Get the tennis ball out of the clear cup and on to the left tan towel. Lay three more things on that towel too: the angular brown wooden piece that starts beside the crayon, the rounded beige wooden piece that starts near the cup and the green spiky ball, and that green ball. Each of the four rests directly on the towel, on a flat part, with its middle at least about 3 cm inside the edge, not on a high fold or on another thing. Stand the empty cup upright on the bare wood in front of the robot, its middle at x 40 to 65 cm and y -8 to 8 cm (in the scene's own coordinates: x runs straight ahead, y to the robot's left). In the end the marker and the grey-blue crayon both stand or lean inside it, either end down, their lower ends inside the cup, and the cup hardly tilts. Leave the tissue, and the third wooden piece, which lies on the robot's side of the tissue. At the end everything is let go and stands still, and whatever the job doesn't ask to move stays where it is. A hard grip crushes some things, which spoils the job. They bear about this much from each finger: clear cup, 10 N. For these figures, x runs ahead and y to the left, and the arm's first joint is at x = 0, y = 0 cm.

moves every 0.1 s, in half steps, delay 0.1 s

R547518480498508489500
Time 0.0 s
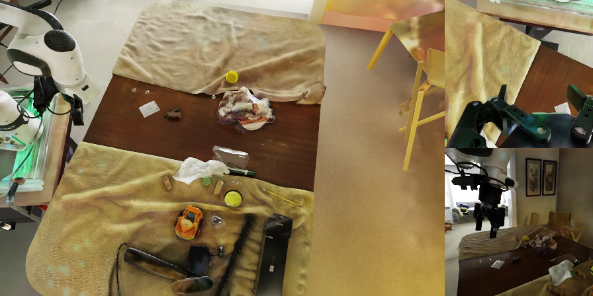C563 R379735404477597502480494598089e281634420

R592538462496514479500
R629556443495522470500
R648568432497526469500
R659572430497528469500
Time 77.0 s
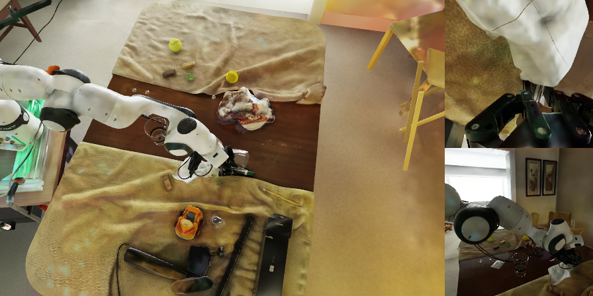C563 R514809383550586491518500598025e372720409

R516502495
R512500497
R509502499
R506504499
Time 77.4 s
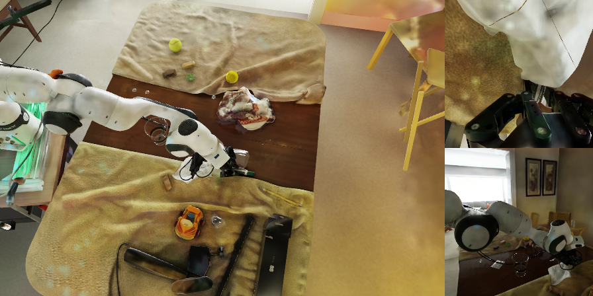C563 R516810383551585491518500598025e372725409

R504504500
R502504499
hold
hold
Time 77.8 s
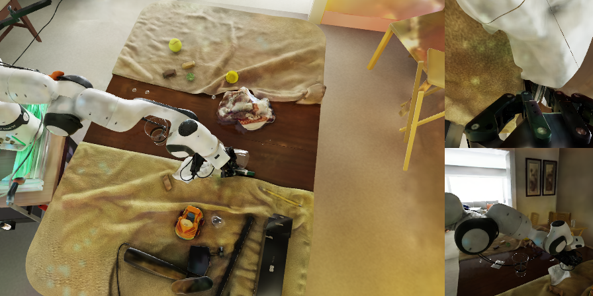C563 R517810383552585491518500598025e372727409

hold
hold
hold
R500498500500500500475
R500498500500500500475
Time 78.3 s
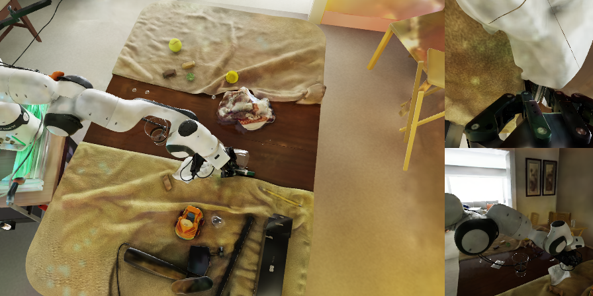C563 R517810382552585491518500598024e371727409

R500500500500500500477
R500500500500500500483
R497494483500500500483
R493488466500500500483
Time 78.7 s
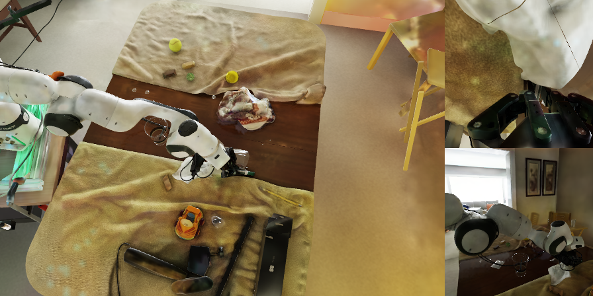C563 R517810382552585491518500598017e371727409

R491484451
R488478444
R485448453
R482422464
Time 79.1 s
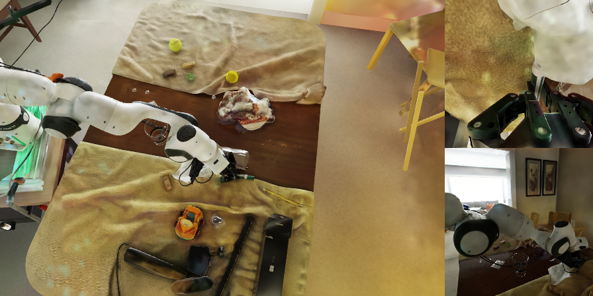C563 R516809376553585491518500598017e371726406

R479400482
R475386497
R471414506
R470450509
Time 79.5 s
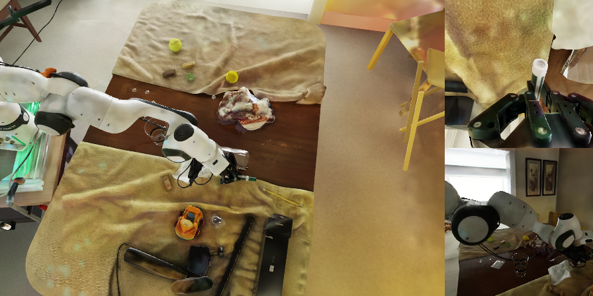C563 R517796371554584490518500598017e371716404

R469484510
R472502508
R477506505
R483500503
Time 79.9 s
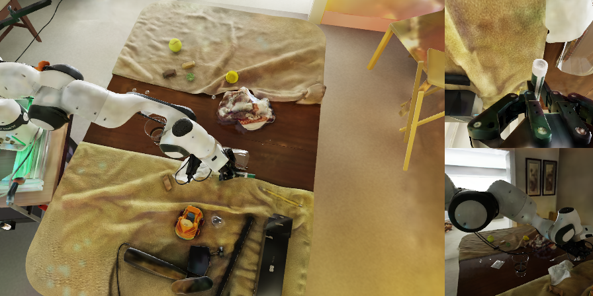C563 R515791372553584491518500598017e371707404

R483502503
R482510504
R481520507
R484522505
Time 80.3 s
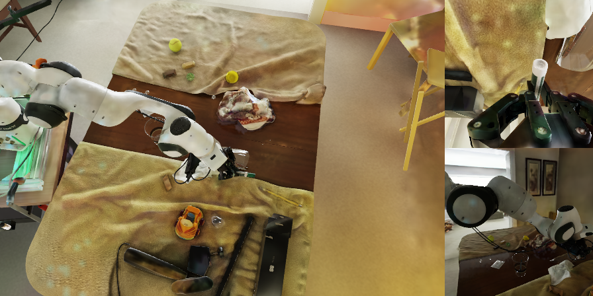C563 R514789372553584491518500598017e370704403

R492518503
R498510501
hold
R505498497
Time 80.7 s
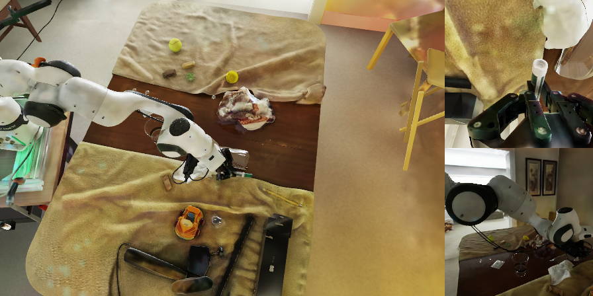C563 R512792373552585491517500598017e370703403

R505498497
R505498497
R506498499
R506498499
R504498500
R504500500
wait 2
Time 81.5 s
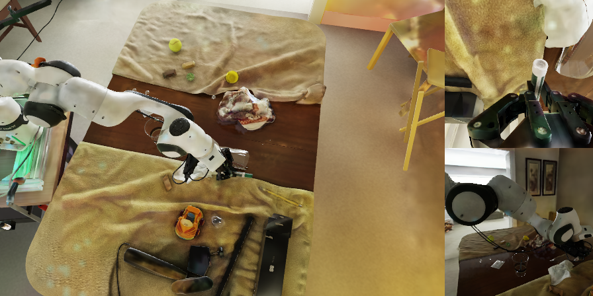C563 R512791372552585491518500598017e370703404

hold
R503504501
R503504501
R473464521505500523490
R443422540509500544490
R410388563512502565490
R390360578513502574490
R371366587513502574490
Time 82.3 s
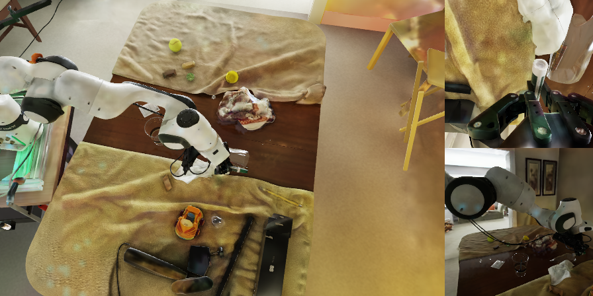C563 R506784378534594495517499599017e370698405

R360390589511504571490
R352428592510504565490
R349454594509504563490
R344470597509506560490
